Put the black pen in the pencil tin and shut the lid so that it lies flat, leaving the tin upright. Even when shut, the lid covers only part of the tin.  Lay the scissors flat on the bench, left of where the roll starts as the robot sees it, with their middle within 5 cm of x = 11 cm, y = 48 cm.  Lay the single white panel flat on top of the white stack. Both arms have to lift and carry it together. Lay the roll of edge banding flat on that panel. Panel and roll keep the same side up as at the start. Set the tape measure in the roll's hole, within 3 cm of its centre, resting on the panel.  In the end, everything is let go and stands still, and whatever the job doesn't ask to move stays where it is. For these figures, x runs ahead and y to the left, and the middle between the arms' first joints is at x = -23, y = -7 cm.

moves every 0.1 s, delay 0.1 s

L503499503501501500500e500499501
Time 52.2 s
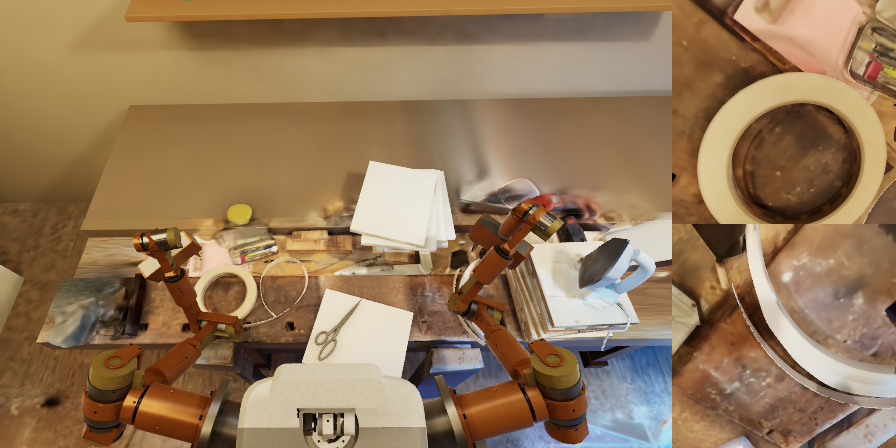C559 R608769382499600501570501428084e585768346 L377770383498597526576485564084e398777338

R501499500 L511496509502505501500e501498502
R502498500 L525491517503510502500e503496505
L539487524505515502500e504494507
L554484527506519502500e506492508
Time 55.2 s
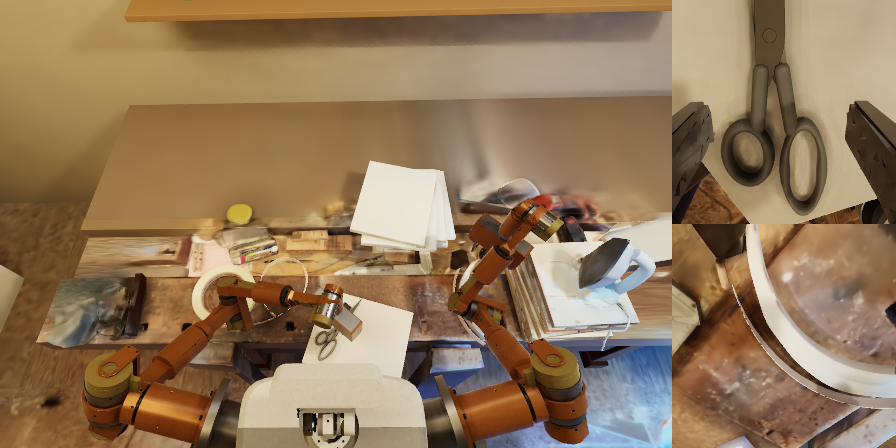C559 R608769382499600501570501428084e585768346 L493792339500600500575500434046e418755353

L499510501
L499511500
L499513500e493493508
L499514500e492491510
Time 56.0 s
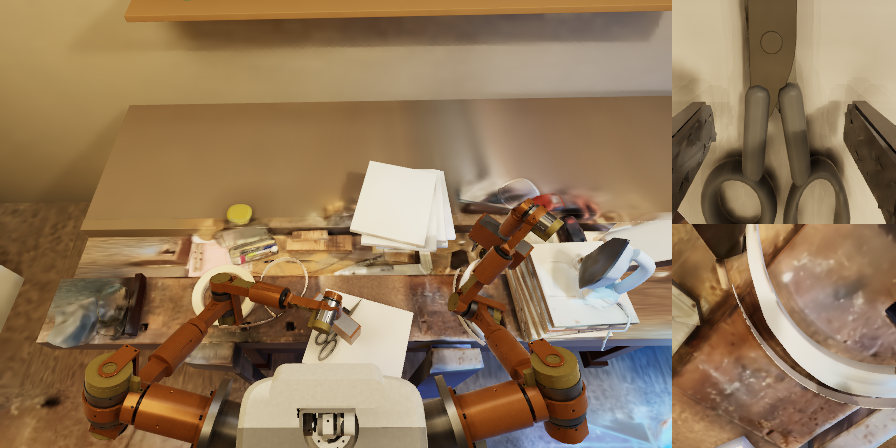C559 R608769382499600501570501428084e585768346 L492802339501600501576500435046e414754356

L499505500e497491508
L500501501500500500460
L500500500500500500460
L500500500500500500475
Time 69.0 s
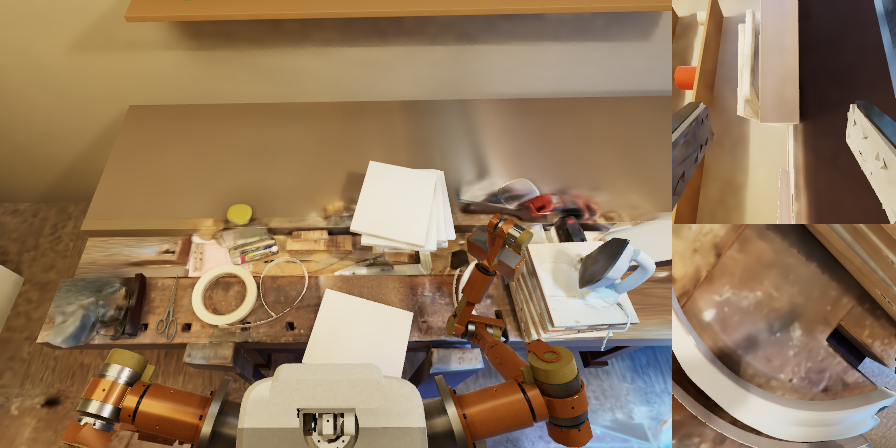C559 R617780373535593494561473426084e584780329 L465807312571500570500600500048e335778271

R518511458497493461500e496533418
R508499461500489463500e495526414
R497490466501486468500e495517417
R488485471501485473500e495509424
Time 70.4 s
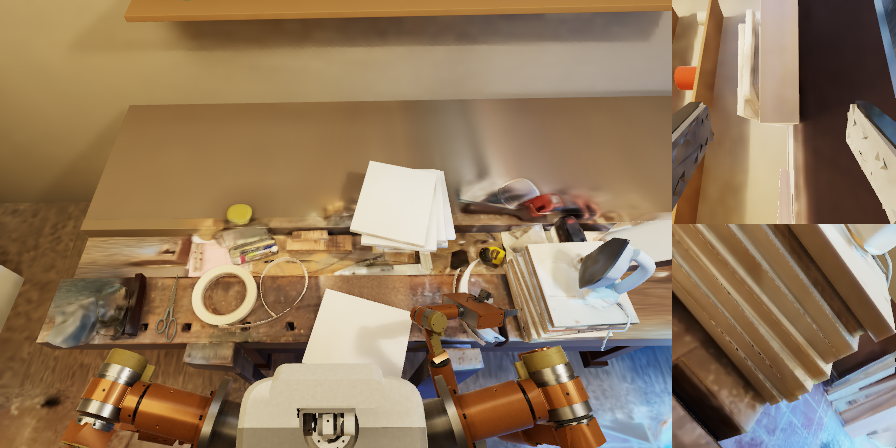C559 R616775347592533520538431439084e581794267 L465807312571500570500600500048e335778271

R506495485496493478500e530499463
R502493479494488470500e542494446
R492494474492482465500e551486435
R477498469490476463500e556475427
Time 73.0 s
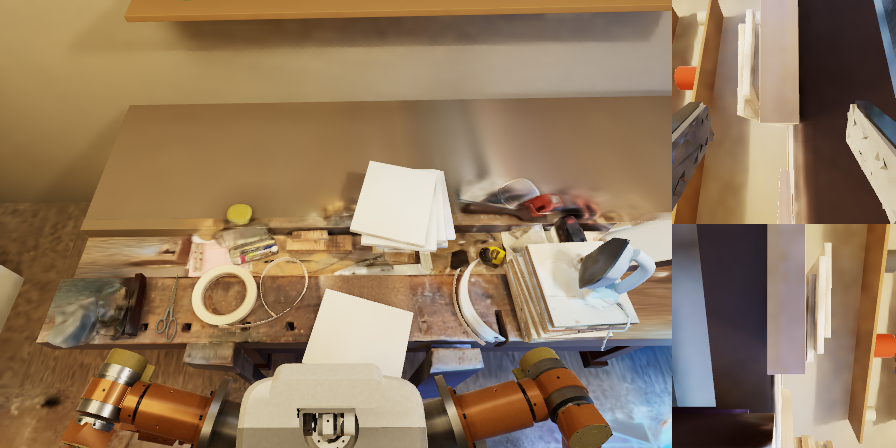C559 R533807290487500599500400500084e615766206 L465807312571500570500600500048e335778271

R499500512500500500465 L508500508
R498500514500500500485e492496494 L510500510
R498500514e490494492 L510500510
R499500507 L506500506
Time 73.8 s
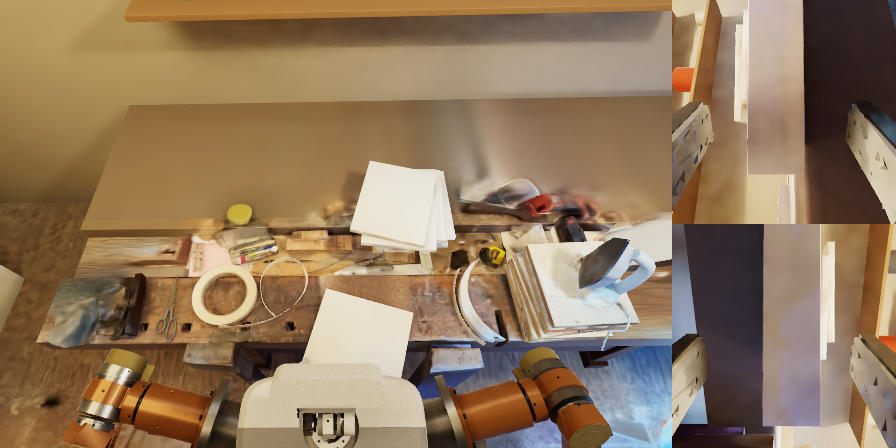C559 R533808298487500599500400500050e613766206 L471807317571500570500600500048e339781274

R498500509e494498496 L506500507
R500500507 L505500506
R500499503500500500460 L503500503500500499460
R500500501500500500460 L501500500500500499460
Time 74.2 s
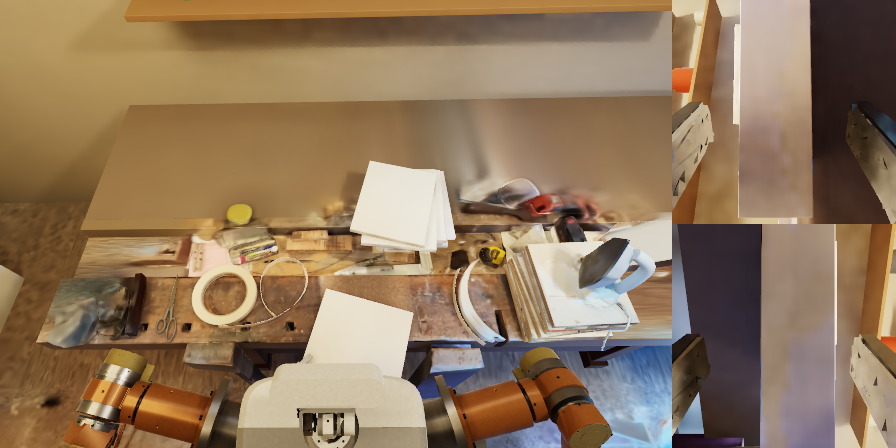C559 R533808302487500599500400500029e611766206 L474807320571500570500600500027e341782275

R500500500500500500471 L500500500500500500473
R500500500500500500483 L500500500500500500483
R500501500499500500483 L500500500500500500483
R500501500499500500483 L500500500500500500483
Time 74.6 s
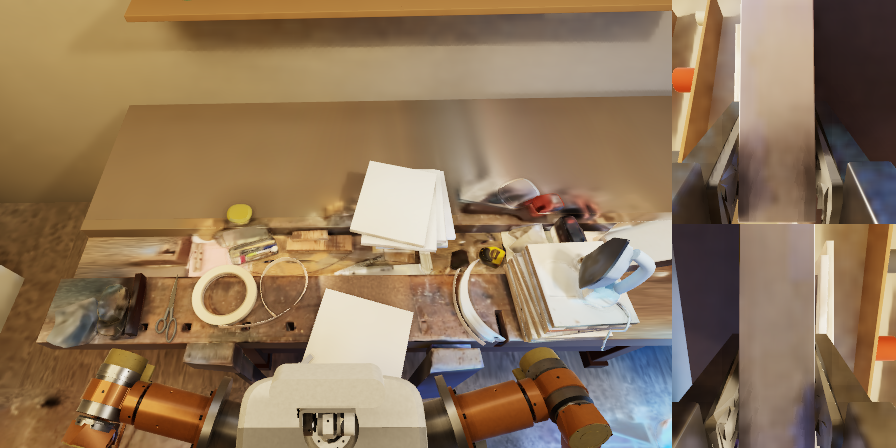C559 R533807302487500599500400500018e611766205 L474807320571499570500600501018e341782275

R500494500 L500494500
R500488500 L500488500
R500486500 L499486500
R500486500 L500485500
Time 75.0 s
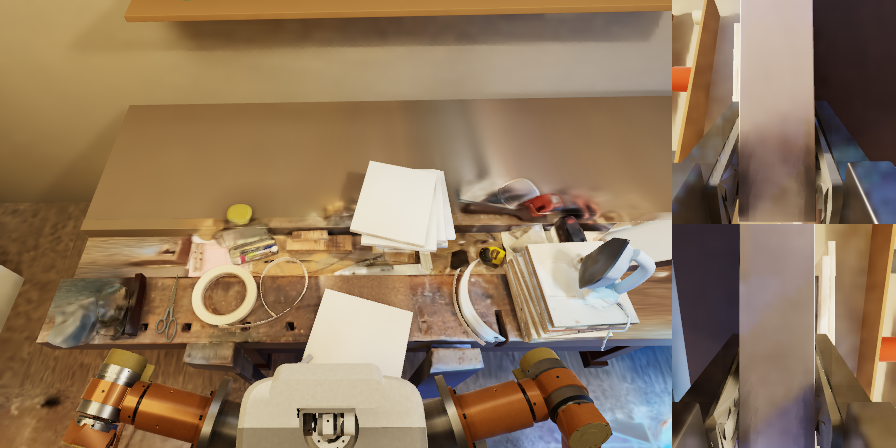C559 R532805302487501599500400501018e611764204 L473805320571501570500600499018e341782274

R500486500 L500485500
R500491500 L500491500
R500497500 L500497499
hold
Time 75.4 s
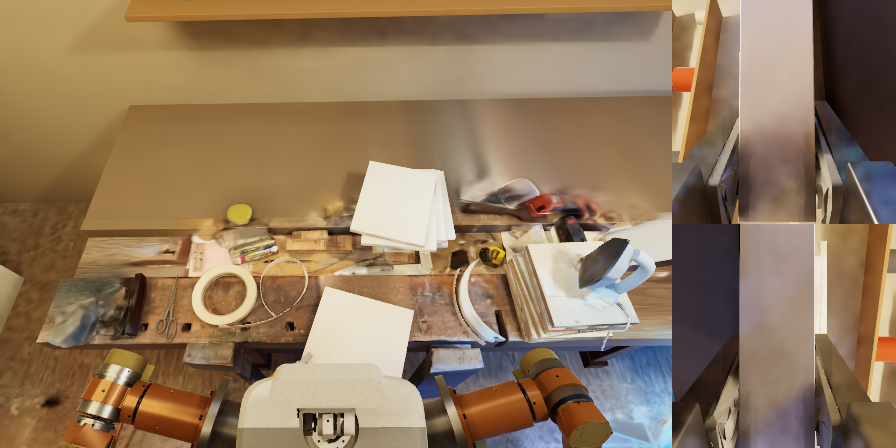C559 R532801302487501599500400502018e612762202 L473801320571501570500600499018e339781273

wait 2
R500494500 L500493500
R500488500 L500487500
R500486500 L501486500
R500486500 L500486500
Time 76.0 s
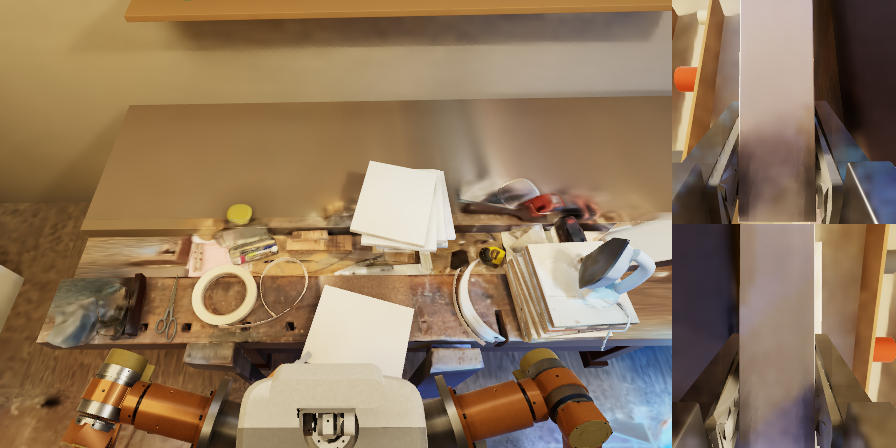C559 R532796302487501599500400501018e612760201 L473797320571501570500600499018e339780272

R500486500 L500486500
R500486499 L500486500
R500486499 L500486500
R501490500 L500489499
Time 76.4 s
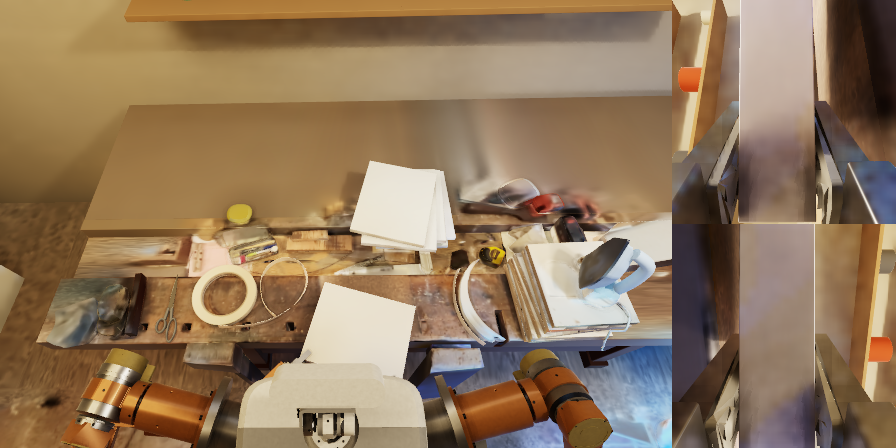C559 R532790302487501599500400501018e613758198 L473790320571501570500600499018e338780271

R501491503 L501490503
R501490505 L502490507
R501489506 L502489508
R501489507500501500490 L502489508500501500490
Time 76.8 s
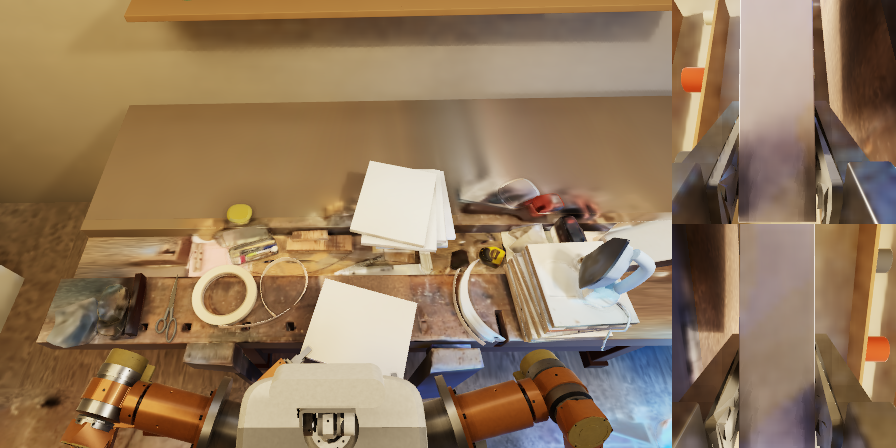C559 R533786304487501599500400501018e613756197 L474786322572501570500600499018e338780270

R501493504 L501492505
R501493504 L501492505
R501490506 L501490507e500500495
R501488506500501500490 L501489508500501500490e500499495
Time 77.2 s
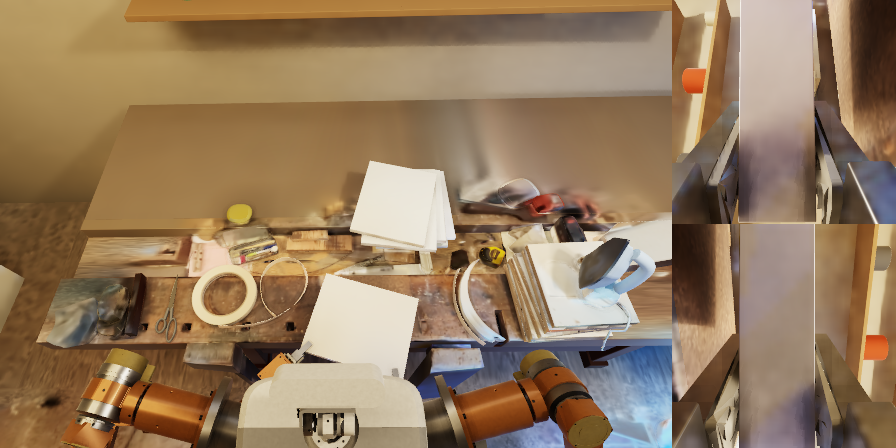C559 R534782306488501599500400501018e612754196 L475782325572500569500600500018e338780270

R501489506 L502489508
R501493504 L501493505
R501495505500501500490 L502494506500501500490
R502494508 L503493510
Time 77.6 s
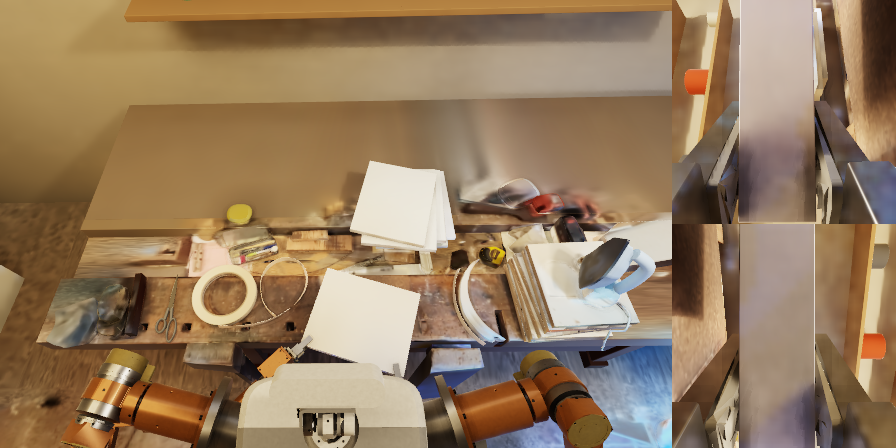C559 R534779308489501599500400501018e610753195 L475779328573501568499600499018e338780270

R502492509501501500490 L502493512500501500490
R502493509500502500490 L502493512
R502493510 L503492512500501500490e503502499
R502493510 L503492512500502500490e503502498
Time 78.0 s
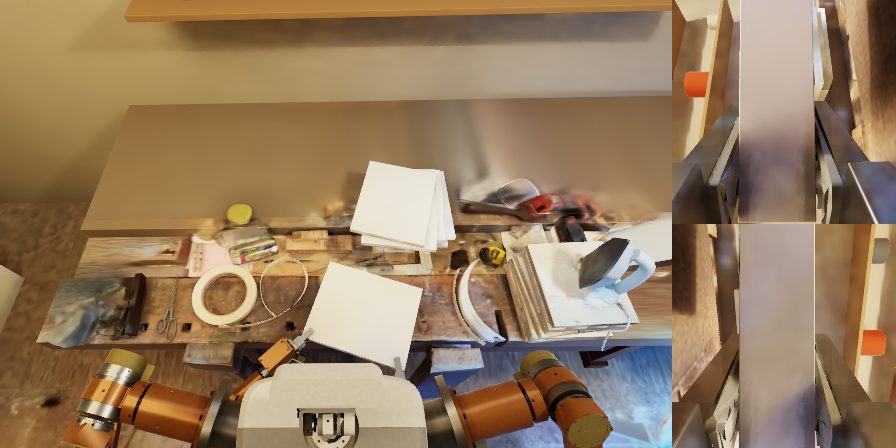C559 R535776312491501600501400501018e608753194 L476776332574501567499600499018e339780272

R501494508500501500490 L502493510
R501494507 L502494510
R502494508500501499490 L503494511500501500490
R502493509 L503493511
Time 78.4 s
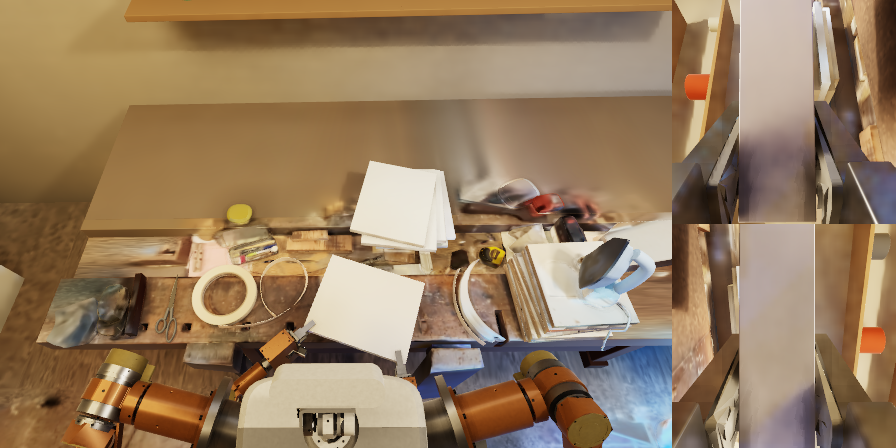C559 R536773316493501600501400501018e605752194 L478773338575501566499600499018e340781273

R502492510500501500490 L502492512500501499490
R502493510501502500490 L503492512
R502493509 L503492512500501500490e504503503
R501494508 L502493510e504502501
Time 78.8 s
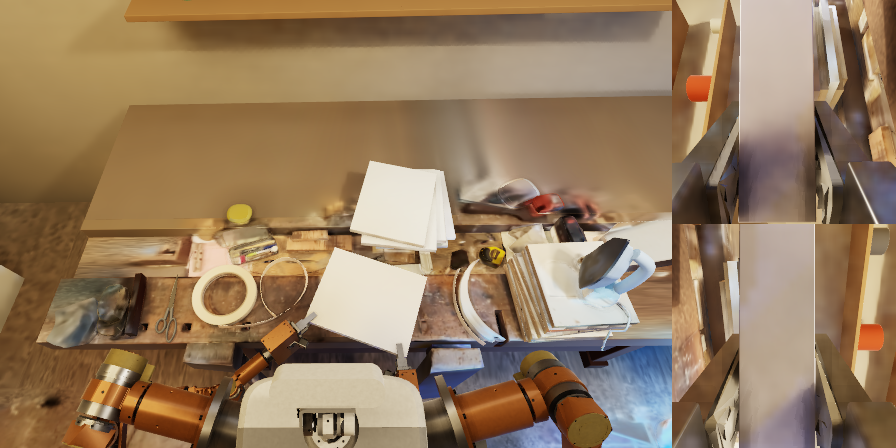C559 R536770320495501600501400501018e602752193 L479770343576501565499600500018e342782277

R501495508500501500490 L502495510500501500490
R502495509 L503496512
R502495510500501499490e495505503 L503495513500502499490
R502495511500502499490e495506505 L503495513
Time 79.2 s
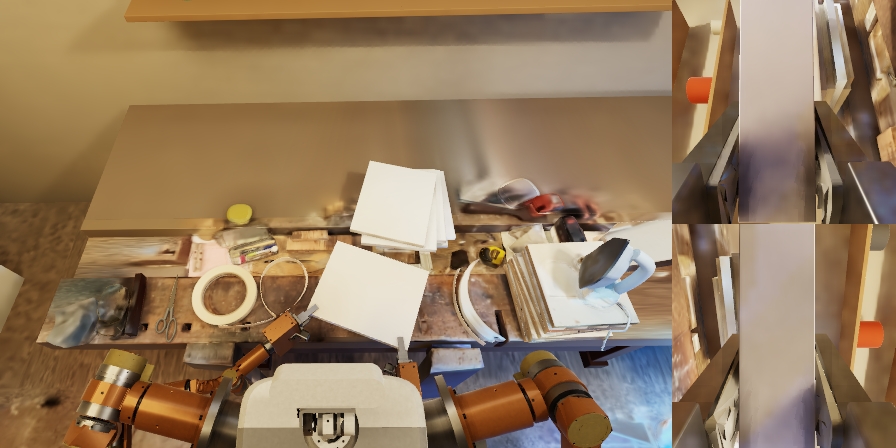C559 R537768324496501600500400501018e599753194 L480768348577501564500600500018e343783281

R502496511 L503495513
R502496510 L503495513500501500490
R501497506 L502497508
R501499506500501500490 L502499508e502501503
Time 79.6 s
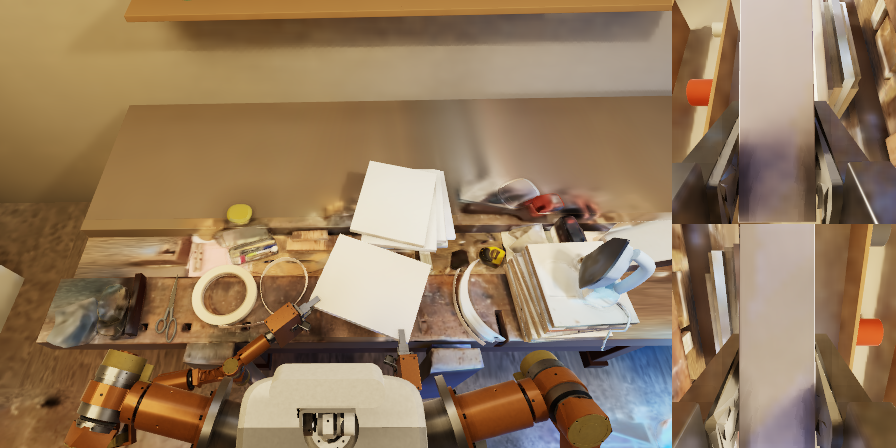C559 R538766328497501600500400501018e596754195 L481766352578500562500600500018e344783287

R501500509 L503500512500502500490e503501507
R502500511500502500490 L503499514
R502499511e495510508 L503499514
R502500511e499511509 L503499514500501500490
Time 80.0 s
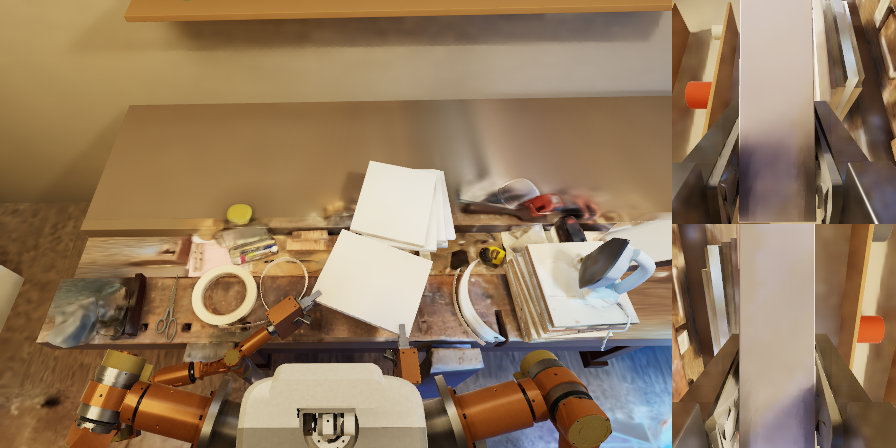C559 R539767332499501600500400501018e593756196 L482767358579501561500600499018e344783291

R501499511500501500490 L503499513
R502499511 L503499513500502500490
R501500508e499508507 L502499510
R501500508500502500490e500511509 L502499510
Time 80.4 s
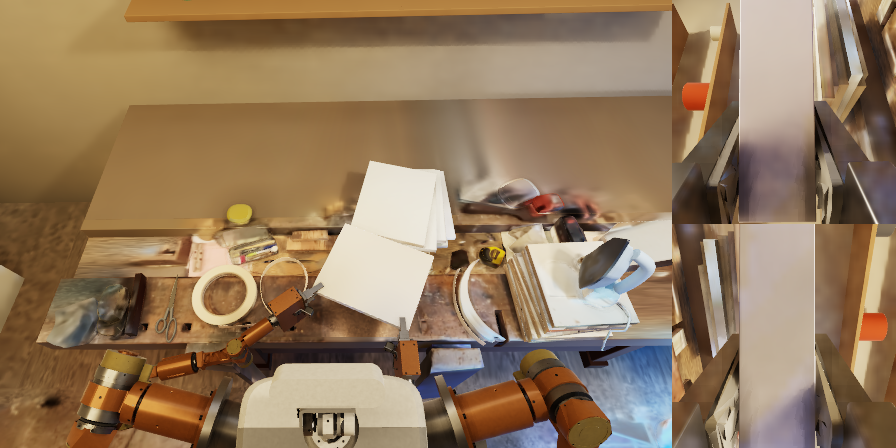C559 R539767336501501600500400501018e591758198 L483767362580501560500600499018e345782297

R502500510 L503500512
R502499511 L503499514500501500490
R502499511500501500490 L504499513500502500490
R502500511e498511510 L503499514
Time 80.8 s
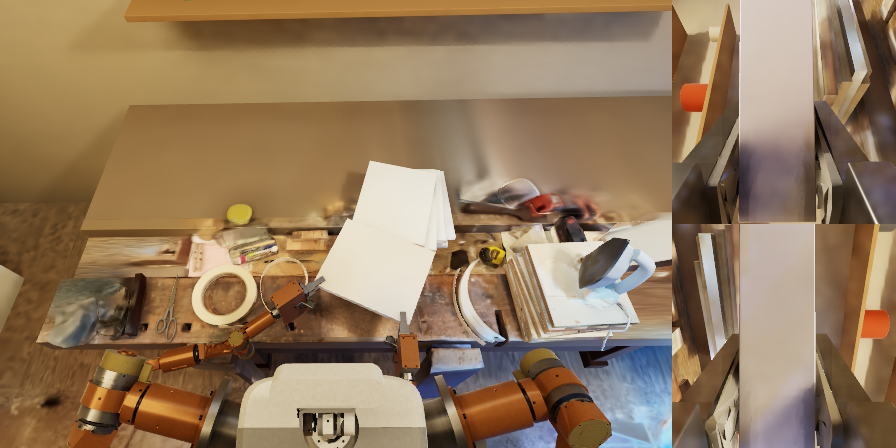C559 R540767341503501600500400501018e590762202 L485767368581501558499600499018e346781302

R501500510500501500490e501514513 L503499514500501500490
R501498511501502500490 L503499513501502500490
R501499508 L502499510
R501500508 L503499510
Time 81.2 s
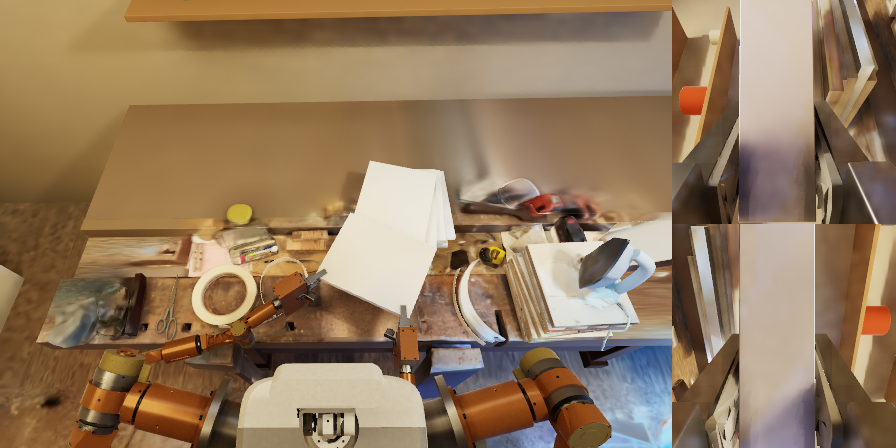C559 R541767345505501600500400501018e588766206 L486767373582501557500600500018e346780307

R502500510e502512512 L503499512500501500490
R502499511500501500490e504515516 L503499514
R501499511500502500490 L503499514500501500490
R502499511 L504499513500502500490
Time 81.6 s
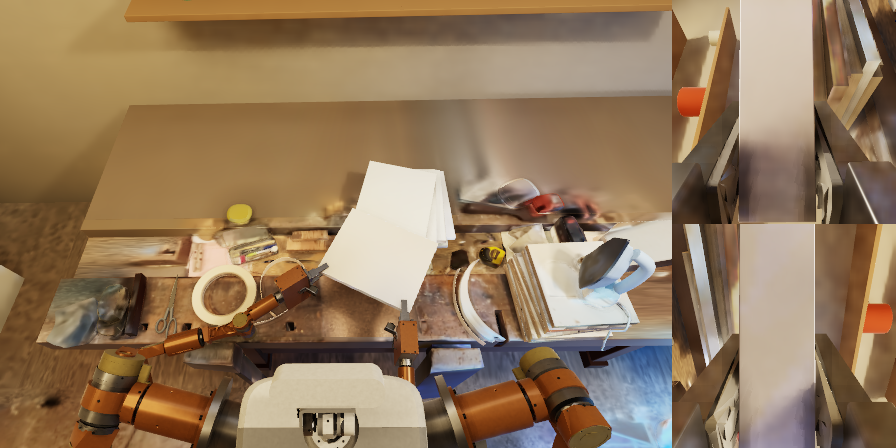C559 R542767350507501600501400501018e588770210 L487767379583501555499600499018e348779311

R502499511e503513515 L503499514
R501500511500501500490e507517520 L503499514
R501499508 L503499509501501500490
R501499508500501500490 L502499510
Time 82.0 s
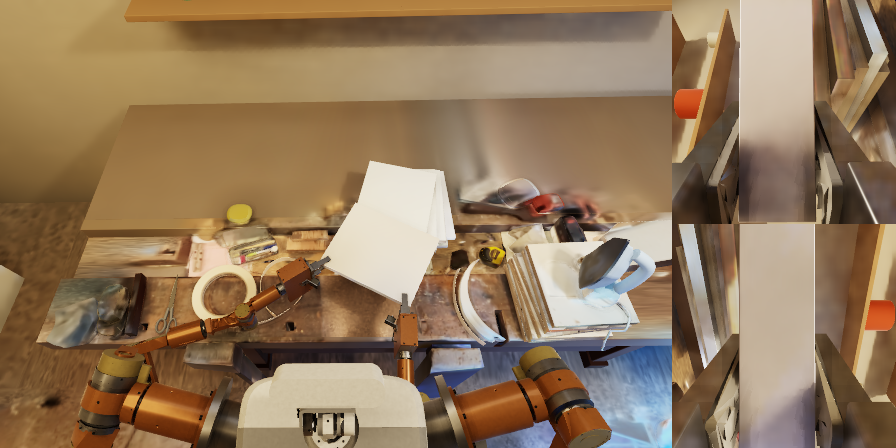C559 R543767354508501600501400501018e588774215 L489767384584501554499600499018e349779315

R501499510e504513518 L503499513500501500490
R501500511501501500490e509517523 L503499514500502500490
R501499512 L504499513
R501499511500501500490 L503499513
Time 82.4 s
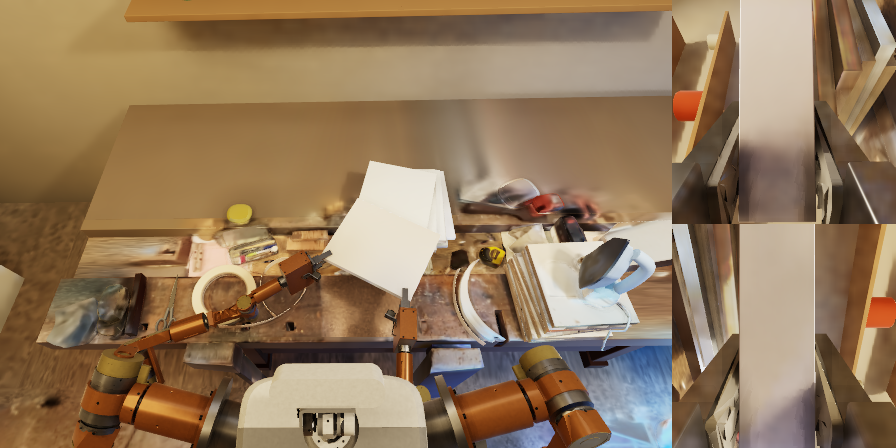C559 R544767359510501600501400501018e590779222 L490767390585501552499600500018e351778319

R501499511e505513521 L503499513500501500490
R502499511500501500490e511517526 L503499514500502500490
R501499508 L503499510
R500499508500501500490 L503499510
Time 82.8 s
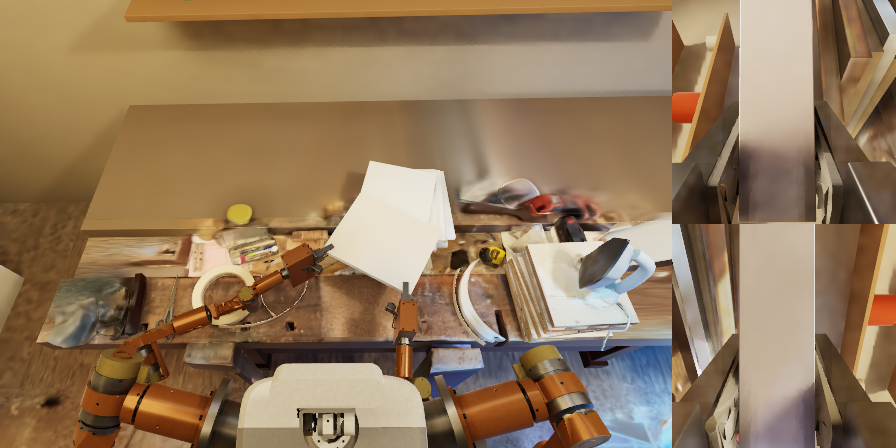C559 R545767363511501599501400501018e591784230 L491767395586501551499600499018e353777322

R501499510e504511521 L503499513500501500490
R501499511500501499490e510514527 L503499514
R501499512501501500490 L504499513501502500490
R501499511 L503499513
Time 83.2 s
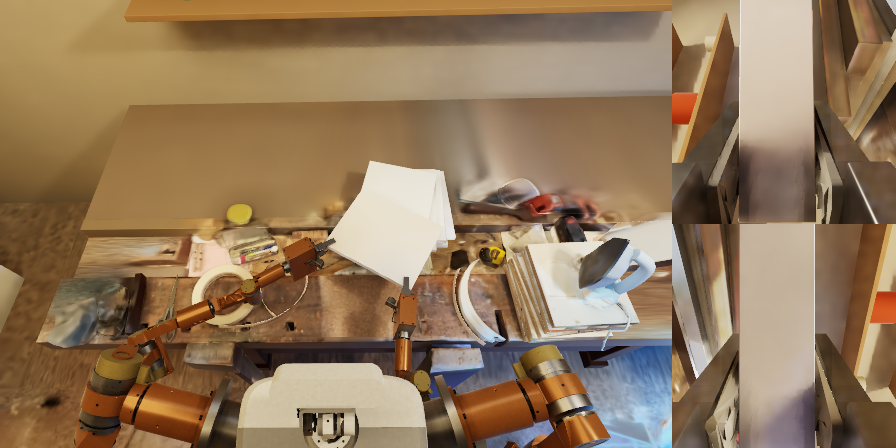C559 R545767367513501599501400501018e592787236 L493767400587501550499600499018e355777324

R501499511500501500490 L503499514
R502499511e506510525 L504499514500501500490
R501499508500501500490e512511527 L503499510
R500498509 L503498510501501500490
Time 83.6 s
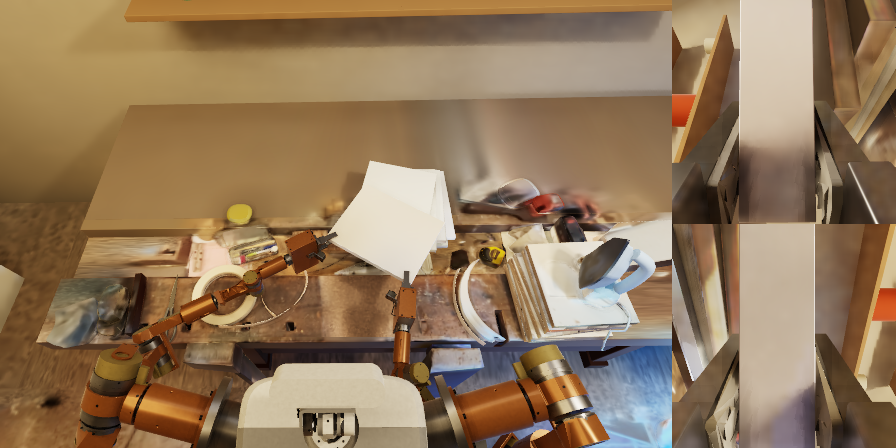C559 R546767371515502599501400502018e592790242 L494767405588501548500600499018e358777326

R501499510501501500490 L503499512
R501500511 L503499513501502500490
R501500511500501499490e506507524 L503499514
R501499511e508508527 L504498514
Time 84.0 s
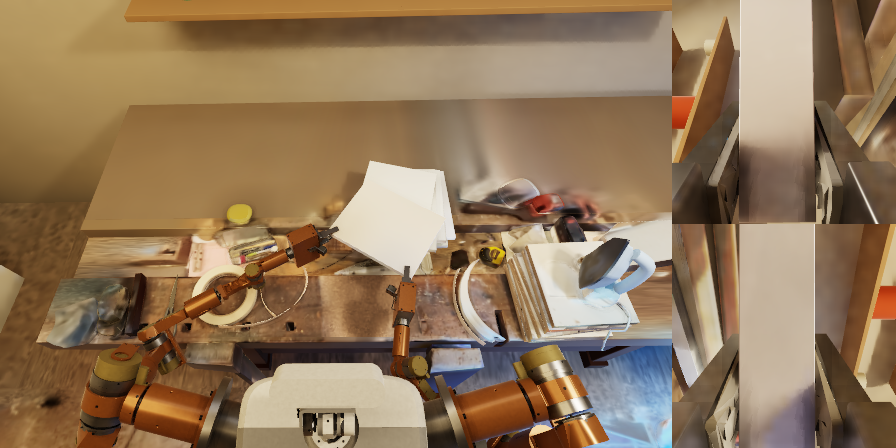C559 R547767376517501599500400501018e594792250 L495767411589501546500600499018e362777329

R501498512501501500490 L504498513500501500490
R502499511 L503499513
R500499508 L502499510500501500490
R501499508500501500490e505504521 L503499510
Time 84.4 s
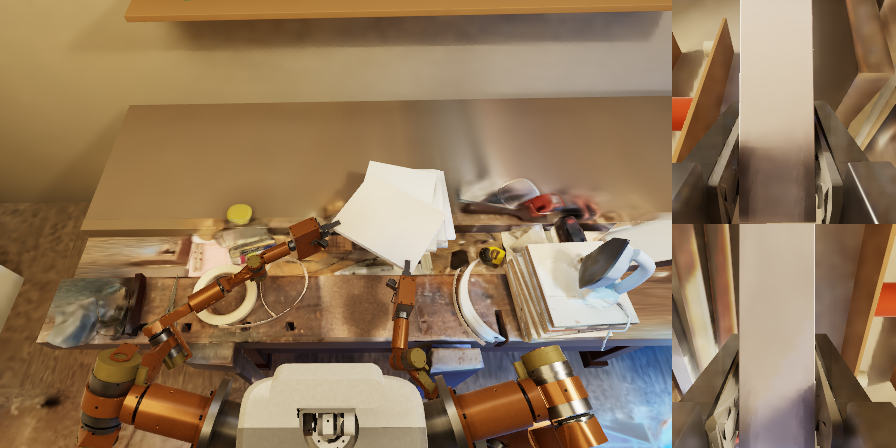C559 R548767380518501598501400501018e595794257 L497767415589501545499600500018e365776332

R501499511e506505525 L503499513500501500490
R501498512500501500490 L504498513501502500490
R501499511 L504498513
R501499511500501499490e503502519 L504499514
